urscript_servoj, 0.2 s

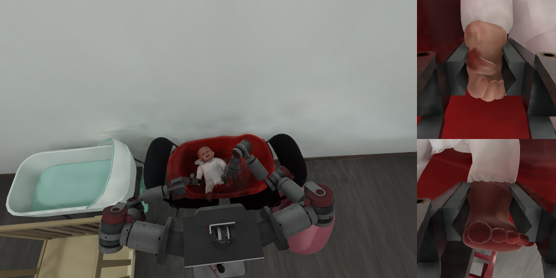R joints 148 -94 -107 -58 27 114 32, 324 -115 252, -12 10 -99, 13 -98 -11, 32. L joints 53 86 -24 -80 -24 67 -72, 369 88 167, 25 -32 -91, -20 -94 28, 22. Camera -114 37 1628, 49 -3 -87, -10 -99 -2
servoj([2.5848, -1.6435, -1.8723, -1.0115, 0.4721, 1.9889, 0.5522]) # right
rq_move(156) # right
servoj([0.9292, 1.5082, -0.4116, -1.3896, -0.4226, 1.1695, -1.2556]) # left
rq_move(187) # left

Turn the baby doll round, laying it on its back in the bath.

servoj([2.5712, -1.5738, -1.9172, -1.0629, 0.5208, 1.9807, 0.3655]) # right
rq_move(255) # right
servoj([0.9491, 1.6407, -0.4314, -1.3789, -0.3236, 1.3308, -1.4754]) # left
rq_move(255) # left
